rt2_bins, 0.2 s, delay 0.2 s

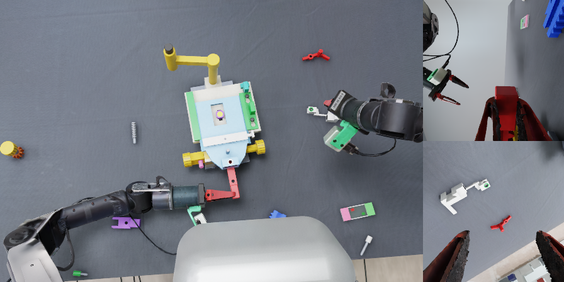R 436 -283 217, 43 8 -90, 52 79 32, 55. L 280 -14 89, -6 -100 0, 1 0 -100, 18. Camera 169 47 1035, 26 -3 -97, -10 -99 0

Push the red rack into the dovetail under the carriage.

0 128 128 128 128 128 128 112 129 128 128 128 128 128 217
